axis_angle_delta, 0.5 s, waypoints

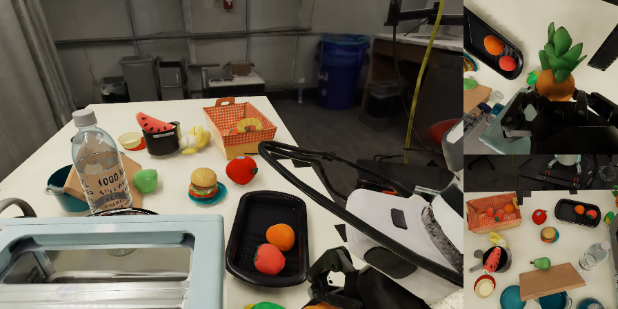R 337 383 83, 38 -5 -92, -59 76 -28, 74. Camera 398 568 439, 23 -84 -50, -97 -25 -2

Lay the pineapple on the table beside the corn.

position: 0.7 2.0 -4.2; rotation: 0.12 -0.95 -0.28 3.1; gripper: 3.3
